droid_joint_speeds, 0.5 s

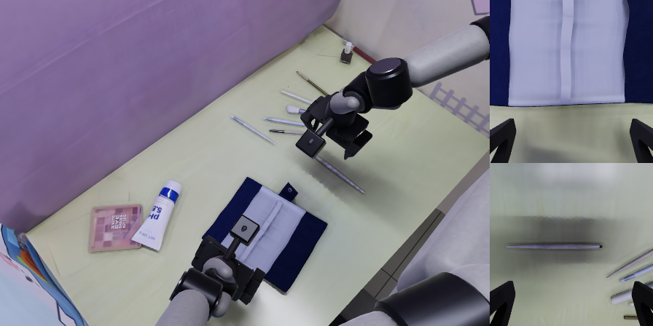R joints -55 72 -75 -141 -6 59 -57, 306 -177 150, 1 0 -100, 100 0 1, 89. L joints -75 55 -114 -104 40 5 -17, 286 134 59, 7 -49 -87, -99 -16 2, 89. Camera 103 303 889, 35 -37 -86, -72 -69 0

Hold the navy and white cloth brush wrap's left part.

[0.00, -0.01, 0.01, 0.01, 0.00, -0.01, -0.01, 0.04, 0.01, -0.01, 0.00, 0.00, 0.00, 0.00, 0.01, 0.04]
